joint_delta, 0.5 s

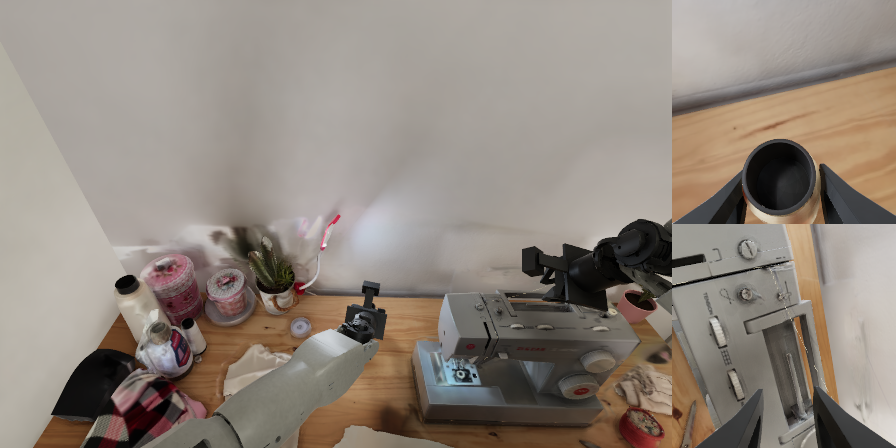R joints -27 -66 28 112 12 -43 67, 576 -342 376, 43 12 -89, 88 -24 40, 31. L joints 36 16 -62 -65 56 16 -28, 732 -33 97, 79 -22 -58, -26 -96 0, 43. Torso joints -170. Base. Camera 153 62 857, 79 0 -61, 1 -100 1

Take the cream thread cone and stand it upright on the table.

R350548637369588607637499 L501500499500500499500484
